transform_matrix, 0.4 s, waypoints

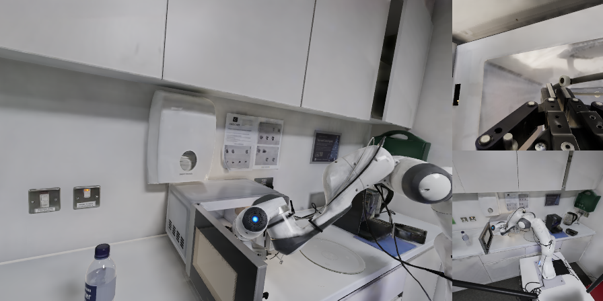R 585 444 84, 74 -38 -55, 45 89 -2, 8. Camera -132 956 520, 86 -50 -11, -49 -87 10
matrix: -0.498 0.446 0.743 0.585 0.234 0.895 -0.380 0.444 -0.835 -0.015 -0.551 0.084; gripper: 0.008

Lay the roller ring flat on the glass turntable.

matrix: -0.486 0.454 0.747 0.516 0.247 0.891 -0.380 0.431 -0.838 0.000 -0.545 0.098; gripper: 0.000
